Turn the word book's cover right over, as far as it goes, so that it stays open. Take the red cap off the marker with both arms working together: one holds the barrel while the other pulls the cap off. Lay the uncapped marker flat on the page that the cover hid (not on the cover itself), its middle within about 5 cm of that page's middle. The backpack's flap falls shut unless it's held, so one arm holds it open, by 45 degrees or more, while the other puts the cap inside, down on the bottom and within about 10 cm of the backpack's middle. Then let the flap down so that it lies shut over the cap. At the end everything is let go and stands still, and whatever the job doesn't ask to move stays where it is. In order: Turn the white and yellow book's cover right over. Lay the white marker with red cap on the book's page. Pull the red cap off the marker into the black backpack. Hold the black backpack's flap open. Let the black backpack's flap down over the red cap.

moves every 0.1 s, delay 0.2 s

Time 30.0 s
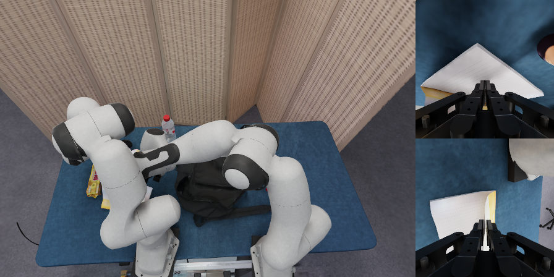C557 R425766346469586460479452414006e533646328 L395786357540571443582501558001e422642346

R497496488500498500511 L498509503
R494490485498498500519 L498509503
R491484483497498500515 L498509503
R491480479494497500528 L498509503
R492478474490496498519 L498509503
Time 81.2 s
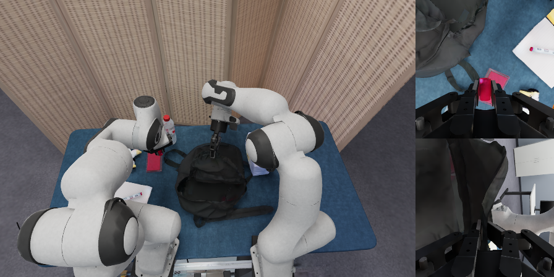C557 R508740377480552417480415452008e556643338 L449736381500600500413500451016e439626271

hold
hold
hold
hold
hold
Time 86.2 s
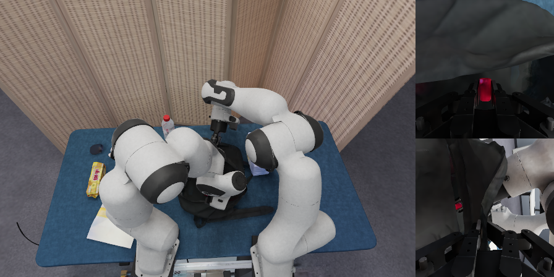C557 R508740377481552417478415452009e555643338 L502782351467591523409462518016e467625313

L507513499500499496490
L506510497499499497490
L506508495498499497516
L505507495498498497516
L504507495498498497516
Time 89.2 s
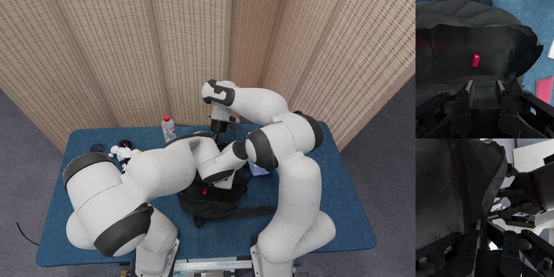C557 R508740377481552417478415452009e555643338 L501748357472595510404471501031e447622284

L480485484495500498500
L488492484496502499500
L492495485496503499500
L495495487496503499500
L496494488497502499500
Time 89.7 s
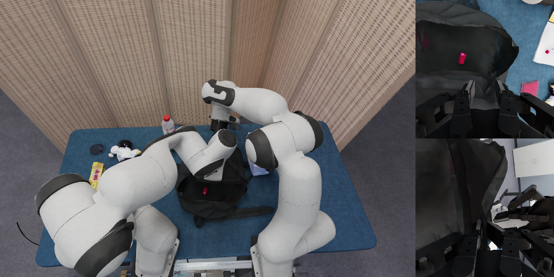C557 R508740377481552417479415452009e555643338 L494743357473596507404473498031e439624276

L497493488497502498500
L497493489497502498500
L497493491498502498500
L498494493
L499496496
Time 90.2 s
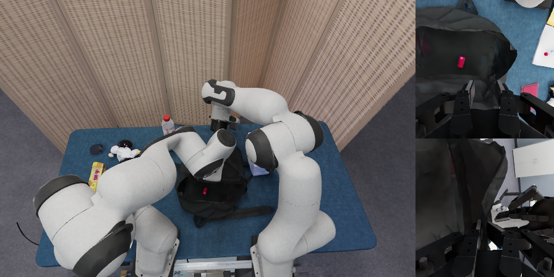C557 R508740377481552417479415452008e555643338 L494742355473596505404473500031e438625275

L500499498
hold
hold
L501502501
L501501501
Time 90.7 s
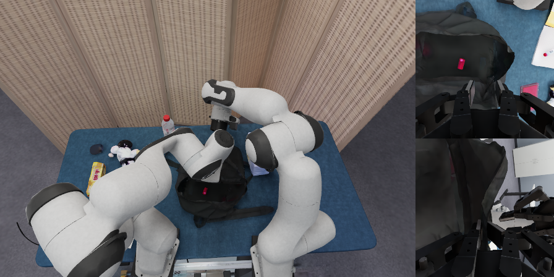C557 R508740377481552417479415452008e555643338 L493741354474596505403474501031e436626272

L501501501
L501501501
L501501501
L502501501
L502501501
L502501501
L502500501
L502500502
L502499502
L502499502
L501500502
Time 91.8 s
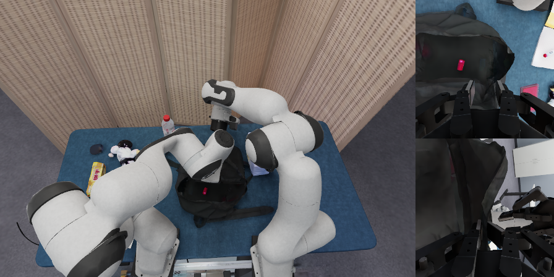C557 R508740377481552417479415452008e555643338 L493741354474596505403474501031e436626273

L501500501
hold
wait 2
R500500499500500500524 L492499504501497499500
R500500499500500500524 L485498508501495498500
R499498495501500499523 L472497515501491496500
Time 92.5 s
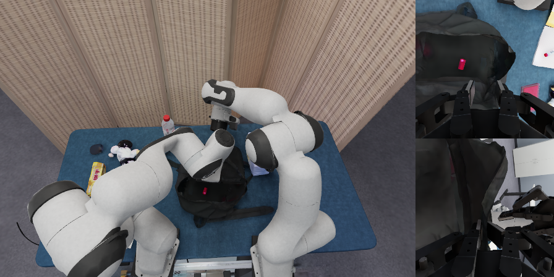C557 R508740377481552417479415452009e555643338 L494741354474597505403474501031e437626273

R499496490502499499515 L461496520501489495500
R500496489502499499506 L462496519502490495500
R500494483505499498500 L457495519503491495500
R500494478508499498500 L455494519503491495500
R500494475509498497500 L456494518503492495500
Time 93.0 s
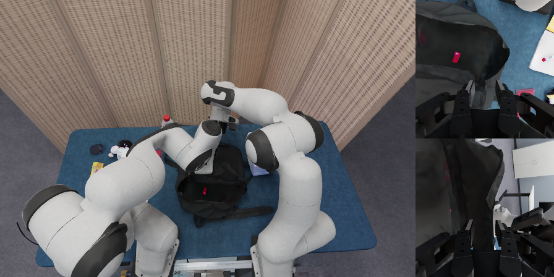C557 R508739375481552416479415452032e555641335 L485740360480598500403480487031e436626272

R501495472513498496500 L453494520503491495500
R501497470515497496500 L452494520504491495500
R503499471516497495500 L455495519503491495500
R505501472518497494500 L454495519503491495500
R506502473519497494500 L454495519503490495500
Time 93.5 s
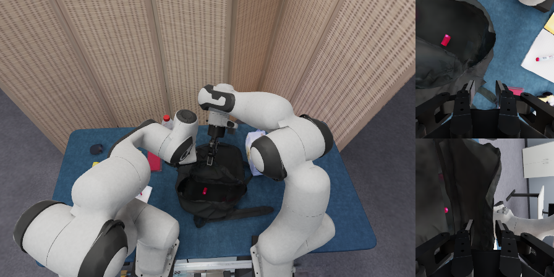C557 R505737367483561423480421442032e557634325 L470738368488599498405488472031e435628268

R506503477519498494500 L456495518503491496500
R507505476520498494500 L456494520502491496500
R507507475522497494500 L455493521502491495500
R508507479519497494500 L462494519502493497500
R508509478521497494500 L466495517501494498500
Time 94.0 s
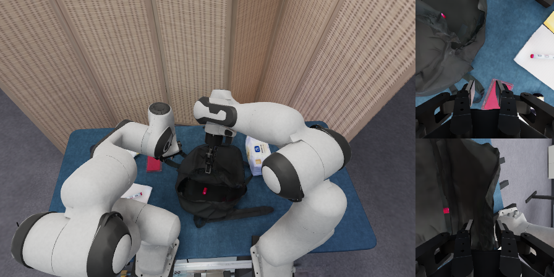C557 R504738360487576436478435427032e561627310 L455737375497600499410497457031e436628268

R508511477523497493500 L471497515501495499500
R508513476525497493500 L479498511
R509516474527497493500 L486499507
R509518474528497493500 L491500503
R510518474528497493500 L494500502
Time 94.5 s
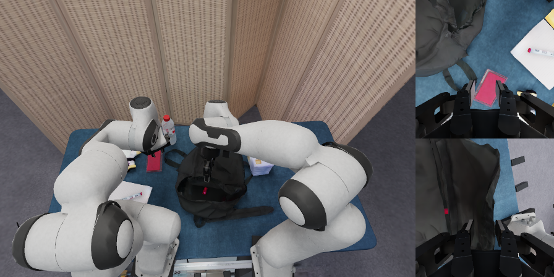C557 R503740351493589456478456413032e566623294 L447736380501600500414501449031e437627269

R510521472527496493500 L494499501
R510522470526496493500 L494499501
R507523473523497495506 L494499501
R504522477521499497506 L495499500
R502520483516500498522 L497500500
